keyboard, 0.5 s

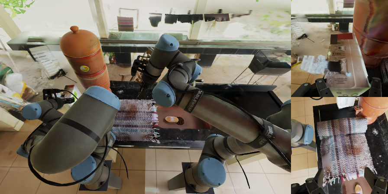R -22 506 437, -36 93 6, 16 0 99, 88. L -535 689 530, -6 64 77, 100 0 8, 71. Camera 894, 1 78 63, 100 -2 0

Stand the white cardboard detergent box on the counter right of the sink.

L> a2 r10 s3 x40
